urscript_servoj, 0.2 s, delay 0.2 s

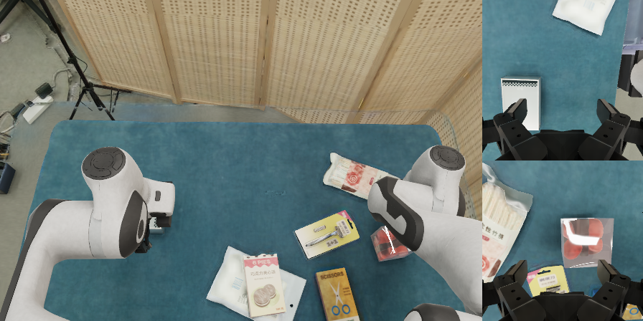R joints -6 -4 -13 -145 -7 139 21, 417 -403 163, -5 -5 -100, -98 -17 6, 85. L joints 1 -40 0 -154 -1 113 44, 328 249 300, -2 -2 -100, -100 -3 2, 85. Camera 67 34 1179, 45 0 -89, 2 -100 1
servoj([-0.0989, -0.0760, -0.2317, -2.5320, -0.1217, 2.4220, 0.3694]) # right
rq_move(0) # right
servoj([0.0133, -0.6911, 0.0016, -2.6896, -0.0203, 1.9734, 0.7744]) # left
rq_move(0) # left

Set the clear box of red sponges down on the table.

servoj([-0.1079, 0.0004, -0.2426, -2.5132, -0.1226, 2.4748, 0.3397]) # right
